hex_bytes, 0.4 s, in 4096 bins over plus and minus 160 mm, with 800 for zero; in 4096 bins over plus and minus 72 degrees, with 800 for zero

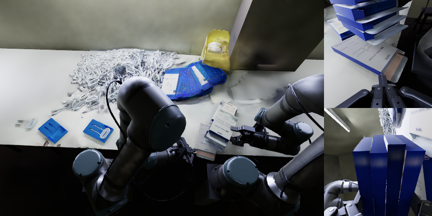R 318 825 381, -97 -5 25, -8 99 -13, 78. L 151 892 315, 74 60 31, 37 4 -93, 1. Camera 939, -1 84 54, 100 1 0

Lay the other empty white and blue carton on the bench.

7DD7678177D68027D58FF8077F87EF8098067FAFFF
